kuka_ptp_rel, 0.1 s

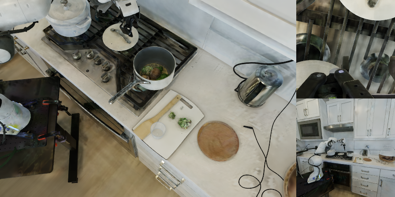R joints 17 29 2 -67 -3 102 53, 698 224 192, 11 2 -99, 56 82 8, 50. Camera 664 -519 955, 6 44 -90, 99 -13 0

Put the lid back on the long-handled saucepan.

PTP_REL {A1 1.09, A2 0.10, A3 0.16, A4 -0.22, A5 -0.25, A6 -0.06, A7 2.27}
GRIP(49.8)
